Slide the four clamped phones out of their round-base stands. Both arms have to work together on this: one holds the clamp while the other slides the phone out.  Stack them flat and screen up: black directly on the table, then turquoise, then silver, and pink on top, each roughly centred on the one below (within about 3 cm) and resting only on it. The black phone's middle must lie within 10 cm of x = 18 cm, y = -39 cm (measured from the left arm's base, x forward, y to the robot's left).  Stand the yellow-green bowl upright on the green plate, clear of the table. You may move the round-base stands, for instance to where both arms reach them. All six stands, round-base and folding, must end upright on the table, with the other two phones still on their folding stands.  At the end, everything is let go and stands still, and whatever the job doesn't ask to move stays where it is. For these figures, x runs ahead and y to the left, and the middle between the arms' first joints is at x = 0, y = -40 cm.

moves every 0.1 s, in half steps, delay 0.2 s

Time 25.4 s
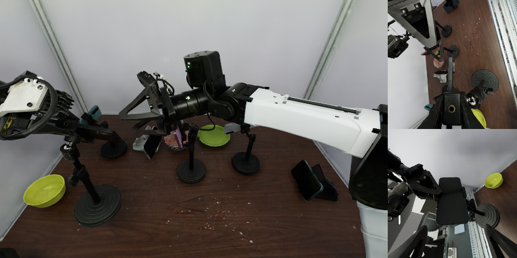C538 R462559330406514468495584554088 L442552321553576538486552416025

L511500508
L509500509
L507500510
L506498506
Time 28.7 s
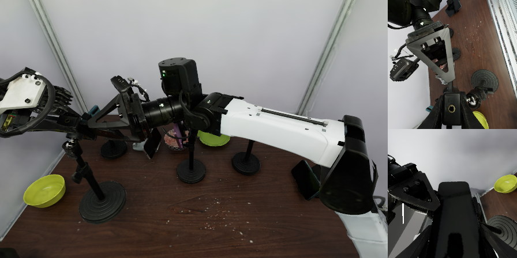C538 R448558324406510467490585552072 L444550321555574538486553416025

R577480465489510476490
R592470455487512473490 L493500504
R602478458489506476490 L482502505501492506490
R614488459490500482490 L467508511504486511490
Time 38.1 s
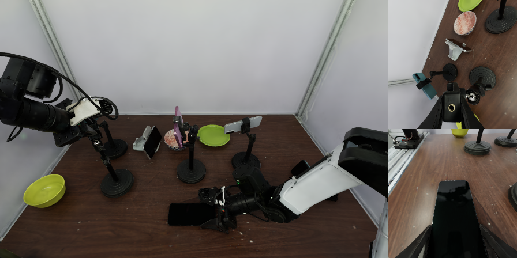C538 R503642322415552503503499600071 L426582356520575563542551425025

R505510493 L490506503
R506510494 L495506498
R506510494 L495506498
R504510495 L495506498
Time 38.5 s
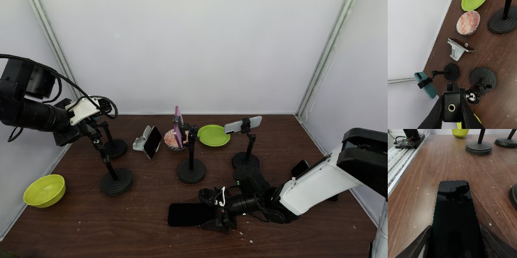C538 R503642321415552503503499600071 L425582357519574564543552427025

R504510495 L496506497
R504508495 L496506497
R504508495 L496506497
R505508497 L496506497
R505508497 L498506496
R505508497 L500506496
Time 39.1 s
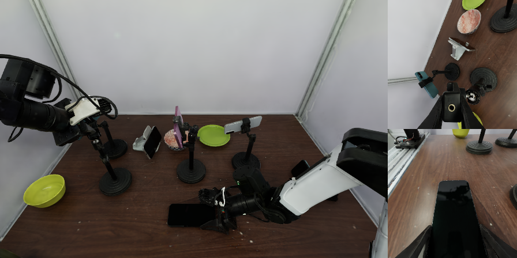C538 R503642321415552502502499600071 L425582357518574565543553427025

R505508497 L500506496
R505508497 L500506496
R504506498 L501506497
R504506498 L501506497
R504506498 L501506497
R504506498 L501506497
R504506498 L501506497
R504506498 L501506497
R504506500 L501506497
R503506501 L501506497
R503504501 L501504497
R503504501 L501504497
L500504496
L500504496
L500504496
L500504496
L500504496
L500504496
L500504496
L500504496
R502502499502500499515 L500504496498500501530
R502502499502500499515 L500504496498500501530
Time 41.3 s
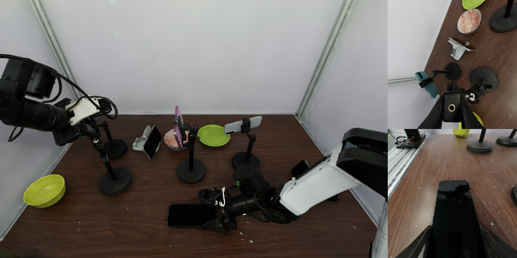C538 R503642321415552502502500600071 L425582357518574565543553427025

R502502499500500500514 L500504496498500501528
L505494502
L507488505506498494500
L507486505505498493500
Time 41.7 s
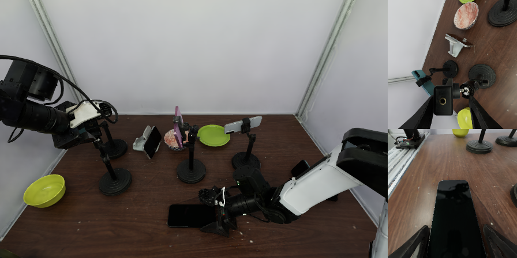C538 R503642321415552502503500600085 L424584356516577562541552425053

L506486506506498494500
R506482499 L498458483506498494500
R512462498 L490432457506498494500
R517448498 L464422447508492489500
R515434503 L440422444509486484500
R505428509504500507500 L434446449506484481500
R498414517508500511500 L429480479500482479500
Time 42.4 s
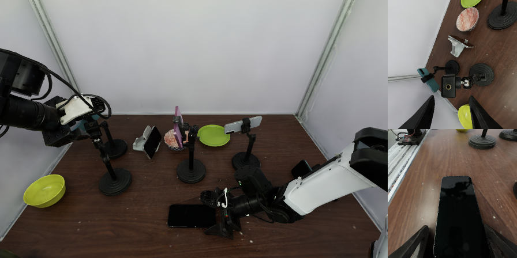C538 R506642318418557500502503600085 L421576352516574565543554428053

R492402523512500518500 L438504507499484478500
R487392526514500522500 L437518527501484477500
R478400530516498525500 L452532546505488477500
R473412530516498525500 L466536564507492476500
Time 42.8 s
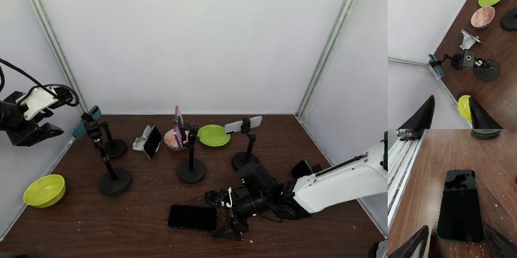C538 R511640316422562498503507600085 L407571349512570570559552438053

R469422531516498525500 L475534580512494475500
R464420531517498527500 L488518566512496480500
R461418533520496528500 L489516568514494479500
R461416533521498530500 L489516572515490478500
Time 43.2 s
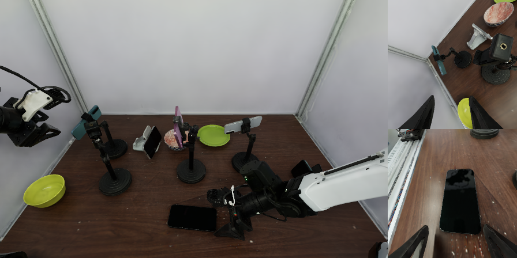C538 R513639316423564497504509600085 L399579356512569571569546444053

R461418533520496528500 L480526584514486476500
R467432527516498525500 L483526569509488479500
R476454518512498518500 L485524569511488478500
R487478509508498511500 L487522573515488478500
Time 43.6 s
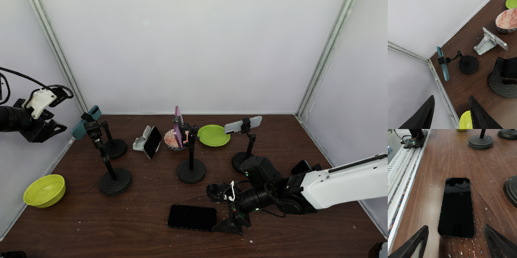C538 R510633318419559500503505600085 L396583366513566574575542450053

R493492504503500505500 L486530578516486475500
R496498502 L488528566512488480500
L495522557512488480500
R502506499 L502510549514490483500
